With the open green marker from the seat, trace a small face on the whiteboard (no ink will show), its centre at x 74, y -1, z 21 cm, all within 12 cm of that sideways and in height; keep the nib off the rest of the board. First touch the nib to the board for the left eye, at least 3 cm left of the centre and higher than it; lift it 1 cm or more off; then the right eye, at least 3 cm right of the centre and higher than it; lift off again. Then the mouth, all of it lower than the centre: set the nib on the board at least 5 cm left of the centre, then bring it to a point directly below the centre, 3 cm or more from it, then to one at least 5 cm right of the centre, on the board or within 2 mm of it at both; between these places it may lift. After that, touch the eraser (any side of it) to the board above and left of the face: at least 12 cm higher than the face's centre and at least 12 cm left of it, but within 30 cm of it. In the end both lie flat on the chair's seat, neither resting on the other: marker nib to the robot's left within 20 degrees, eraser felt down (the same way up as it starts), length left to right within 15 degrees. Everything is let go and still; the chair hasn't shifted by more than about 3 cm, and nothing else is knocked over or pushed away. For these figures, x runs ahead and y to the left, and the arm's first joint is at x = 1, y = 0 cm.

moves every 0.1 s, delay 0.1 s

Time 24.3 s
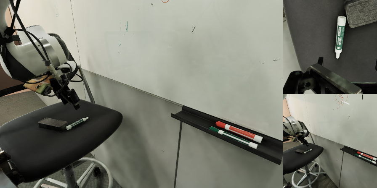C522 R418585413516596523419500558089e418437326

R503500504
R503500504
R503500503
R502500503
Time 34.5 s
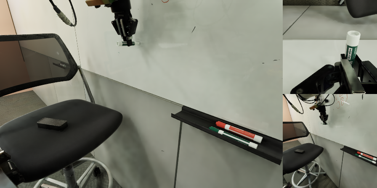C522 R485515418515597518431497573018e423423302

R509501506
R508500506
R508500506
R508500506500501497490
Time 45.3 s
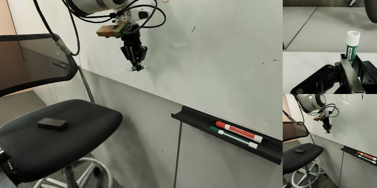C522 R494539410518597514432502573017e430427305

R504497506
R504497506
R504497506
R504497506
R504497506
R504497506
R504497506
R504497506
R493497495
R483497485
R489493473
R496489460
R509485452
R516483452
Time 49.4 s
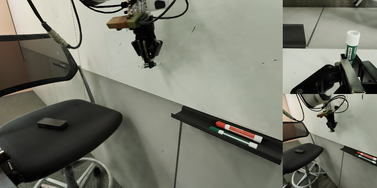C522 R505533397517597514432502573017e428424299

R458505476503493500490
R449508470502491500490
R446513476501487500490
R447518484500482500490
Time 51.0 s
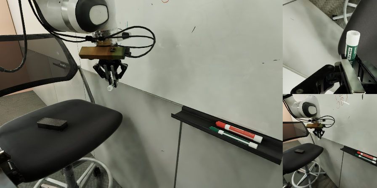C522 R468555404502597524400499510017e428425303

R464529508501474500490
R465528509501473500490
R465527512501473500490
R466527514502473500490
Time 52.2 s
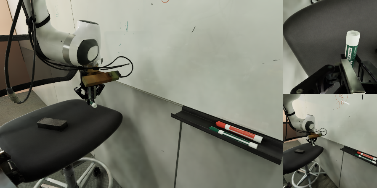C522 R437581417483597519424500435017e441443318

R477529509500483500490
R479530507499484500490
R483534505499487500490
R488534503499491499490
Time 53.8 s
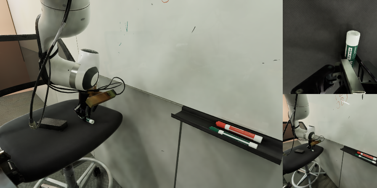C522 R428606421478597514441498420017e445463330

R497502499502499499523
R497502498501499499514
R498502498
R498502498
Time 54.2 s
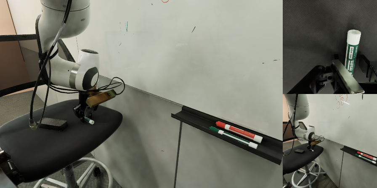C522 R428606422478597514441499419041e445463330

R498502498
R497501497
R497501496
R497501496
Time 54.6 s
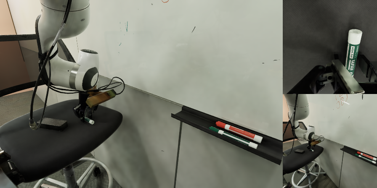C522 R428606422479597515441499419040e445463331

R498501496
R498501496
R498501496
R498501496
R498501496
R498501496
R498501496
R498501496
R498501496
R498501496
R498501496
R498501496
R498501496
R498501496
R498501496
R498488496500500500540
R498475496500500500540
R493454493500498500540
R489433491500497500536
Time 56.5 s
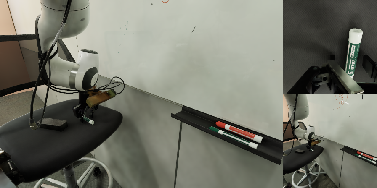C522 R428605423479597515441500419058e445462330

R473429478498491500527
R460433464497486499516
R453452456496484499507
R451469453496484499500
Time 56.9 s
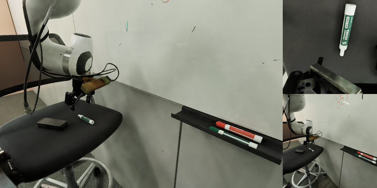C522 R420589423477596516449502414089e443453326

R457481455496486500500
R470487463497489500500
R477488468498491499500
R482488473498492499500
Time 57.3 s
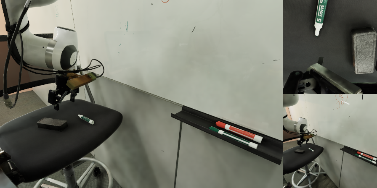C522 R406585415475596511462500408089e439447323

R484487476499493499500
R486487478499494499500
R489487480499494498500
R492488482499495498500
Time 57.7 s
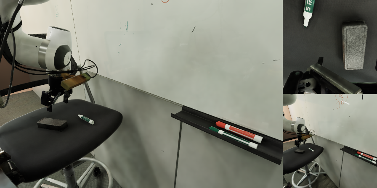C522 R401585412474596508468500405089e438445323

R494488483499496498500
R494489483499496498500
R494489484500496498500
R494489484500496498500
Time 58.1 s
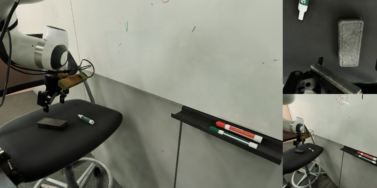C522 R398585410473596507471499404089e438445323

R497489486500497498500
R500489488
R502489489
R503489489
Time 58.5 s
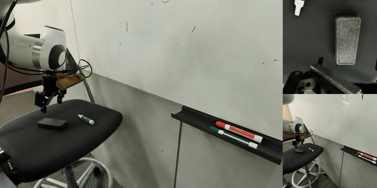C522 R396585409473596507473499404089e437444323

R503489489
R503490490
R502492493
R502496496
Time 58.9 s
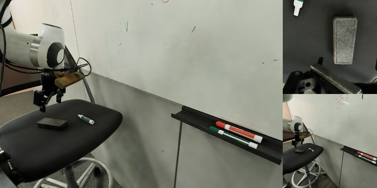C522 R396583407474596507474500403089e437442321

R500499498
hold
R498501502
R498501503
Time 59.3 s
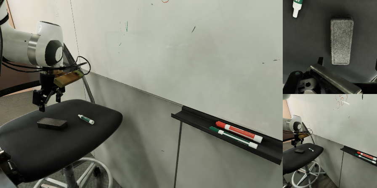C522 R397581405476597507475500403089e436440320

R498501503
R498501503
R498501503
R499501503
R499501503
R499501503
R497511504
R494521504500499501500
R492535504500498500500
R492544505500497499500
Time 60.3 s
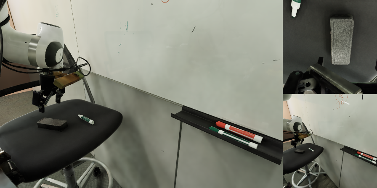C522 R396583406474596506474500403089e436442321

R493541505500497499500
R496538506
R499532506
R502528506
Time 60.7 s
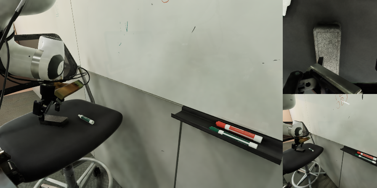C522 R393594406473596505477499403089e437449327

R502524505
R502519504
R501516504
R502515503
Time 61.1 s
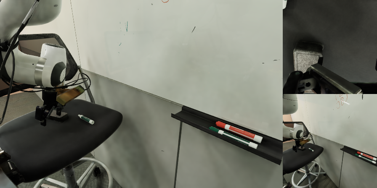C522 R393600406473596505476499403089e437453330

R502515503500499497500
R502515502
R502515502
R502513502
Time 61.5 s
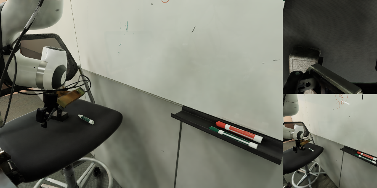C522 R393602406473596505477499403089e437455331

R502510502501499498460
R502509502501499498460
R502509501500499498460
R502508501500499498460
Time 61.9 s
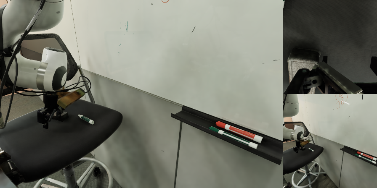C522 R393603407473596506477499403071e437456332

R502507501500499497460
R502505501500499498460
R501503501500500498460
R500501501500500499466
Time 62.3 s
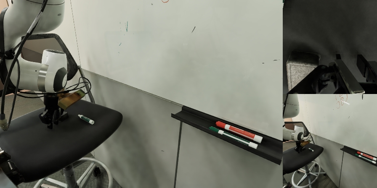C522 R394605407474596505478499403029e437457333

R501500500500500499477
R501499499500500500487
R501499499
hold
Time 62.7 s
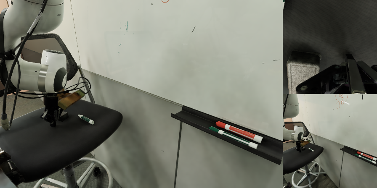C522 R394605407475597505478499403000e436457334

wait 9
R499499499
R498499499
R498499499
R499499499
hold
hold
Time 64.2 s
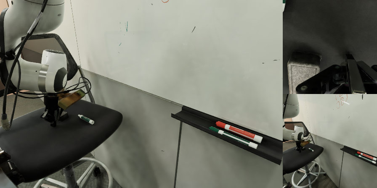C522 R394605407475597505477499403000e436457333

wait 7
R500488500
R500476500
R500460504500501499540
R501448506499502499540
R500449515498505498540
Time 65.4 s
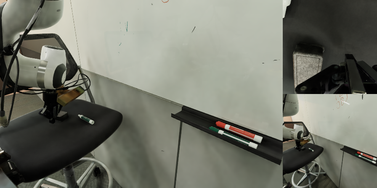C522 R393599409473596507477501403008e437454331

R498454523498507498540
R496468527498508498540
R494479529497509499540
R495488529497509499540
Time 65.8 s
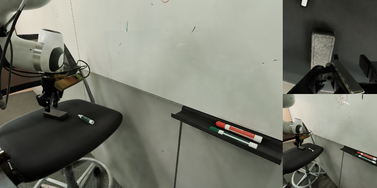C522 R392586415474596509472502404047e435447327

R496494523497507499537
R496496521497507499527
R496498519497506499517
R497499519498506499507
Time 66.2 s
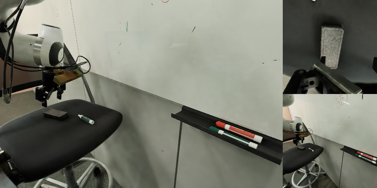C522 R391583421475596510467501405086e433447328

R497500518498506500500
R498501517498506500500
R498502517497505500500
R498502517497505500500
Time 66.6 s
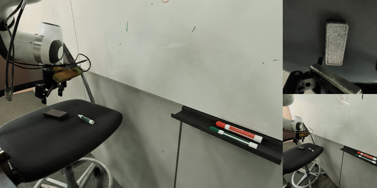C522 R390581424475596511465502407089e432447329

R497503516497505500500
R497504514498504500500
R498505511498504500500
R498506509498503500500
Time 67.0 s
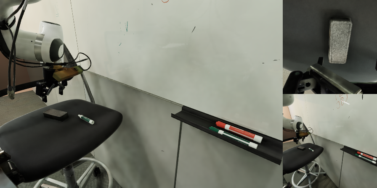C522 R390580426476596511463502407089e431447330

R499506508497503500500
R499506508498503500500
R499506508498503500500
R498505507498502500500
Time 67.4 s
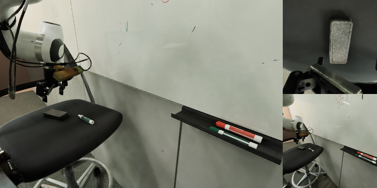C522 R390581427476596511462501408089e431448330

R498503505
R499502503
hold
R502500499
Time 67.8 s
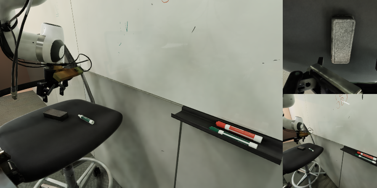C522 R389582428476597510461499408089e430449332

R502499498
R501499498
R500499498
R500499498
R500499498
R500499498
R500499498
R498509499
R495519501
R492533502
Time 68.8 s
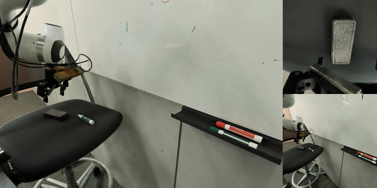C522 R389582428476597509460499408089e430450333

R489541505
R489540510
R492537512
R495532513
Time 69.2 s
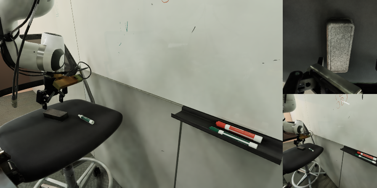C522 R387592427475597507461497408089e429455336

R498528512503500499500
R499524511503500499500
R499518510503500499500
R498515510503500499500
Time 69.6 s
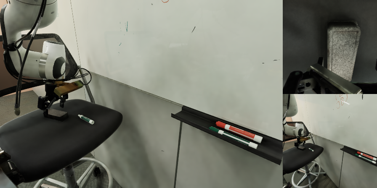C522 R386599427475597507461497408089e428460339

R499514509503500499500
R499514509503500499500
R499515508503500499500
R499515508
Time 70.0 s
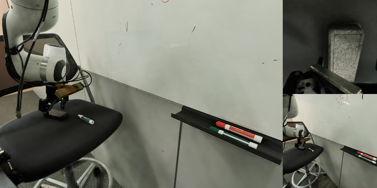C522 R386602428476597507461497408089e428462341

R498513508
R498510508503500499460
R498508508503500499460
R499506507503500499460
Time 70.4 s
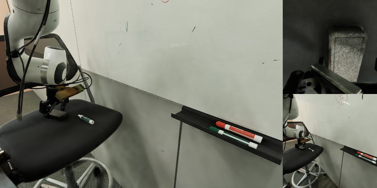C522 R386604428475597507461497408082e428464341

R499505507503500499460
R499505507502500499460
R499505506502500499460
R499505505502501499460
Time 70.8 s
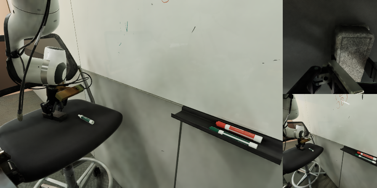C522 R386604429476597508461498408051e428464342

R499505504502501500460
R500505502501500500460
R500505501
R500505500
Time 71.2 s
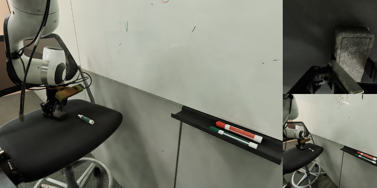C522 R386604430477597510461500408051e427464342

R500505500
R500505500
R500504500
R500504500
R500504500
R500504500
R500504500
R500504500
R500504500
R500504500
R500504500
R500504500
R500504500
R500504500
R500504500
R500490500
R500475500
R504452500500503500490
R507430498499505500490
R516414494498511500490
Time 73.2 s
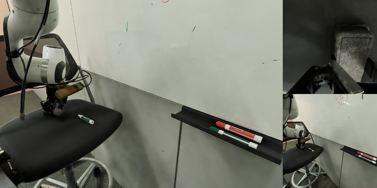C522 R386601432476596512459501409051e427463341

R516429485497509500490
R521430478496511499490
R524436474495516499490
R528435474495521500490
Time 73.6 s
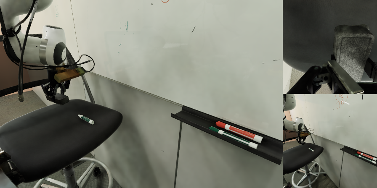C522 R390581437477596517449503414050e428451334

R531436474495524500490
R532438473495525499490
R531441472495526499490
R530444472495526499490
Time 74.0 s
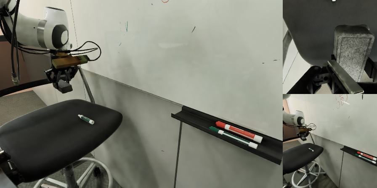C522 R400565437481596521430502429050e426441326

R528446473495527500490
R528448473495527500490
R528449473495527500490
R528451473495527499490
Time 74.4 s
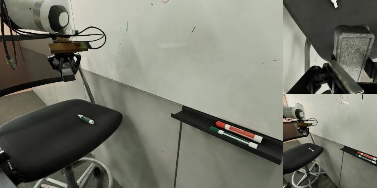C522 R409550437486596525413500451050e422432318

R528452474495527499490
R528453474495527499490
R527453475495527500490
R526453476495527500490
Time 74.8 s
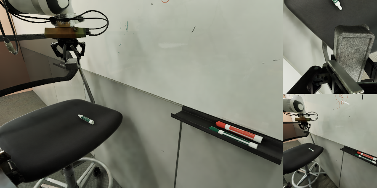C522 R418537436493596527403500476050e417426312

R525453478496527500490
R524452480496527501490
R524452482496527501490
R523452483496527501490
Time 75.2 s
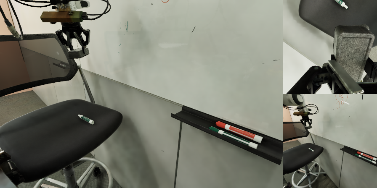C522 R427524435501596528400500504050e413422306

R523452484496527501490
R523453484496527501490
R524453484496527501490
R526452484496527501490
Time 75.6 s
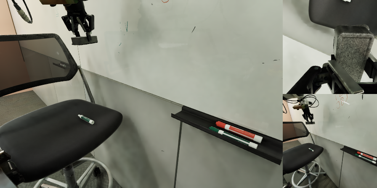C522 R436510435507596527405498532050e411420303

R527451485496526501490
R527450486495526501490
R529450489495526501490
R531451492496525501490
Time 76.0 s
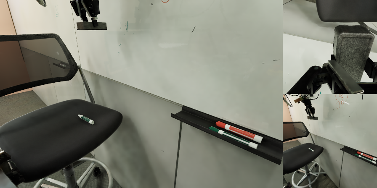C522 R446495434514596523418498557050e410419302

R525466498496518501490
R518482502496511502490
R510495504496505502490
R505501504496502502490
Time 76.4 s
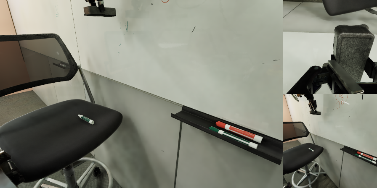C522 R455484434519596520430499571050e412421304

R503502502496501502490
R502500499496501502490
R502498498496501502490
R502497497496501502490
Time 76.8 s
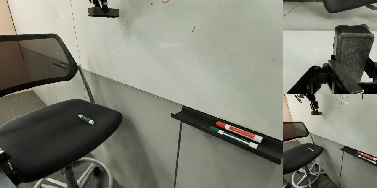C522 R458484437519596520431498573050e415423307

R499498495496500502490
R497499494496500502490
R495499492496500502490
R495500491496499501490
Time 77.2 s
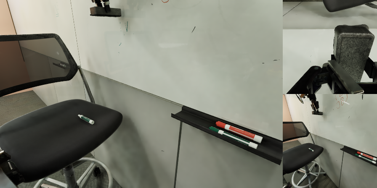C522 R459484439518596520432498574050e416424309

R494500490496499501490
R494500490496499501490
R495499492497499501490
R497498494
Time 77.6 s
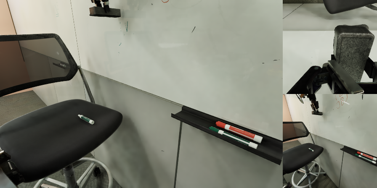C522 R459484438518597518432499574050e416424309

R498498496
R498499497
R498499498
R498499498
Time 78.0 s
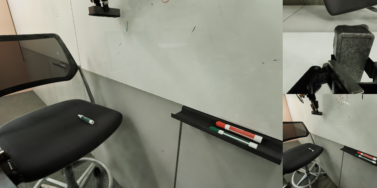C522 R458484437518597517432500574050e416424309

R499499498
R500499498
R500500498
R500500498
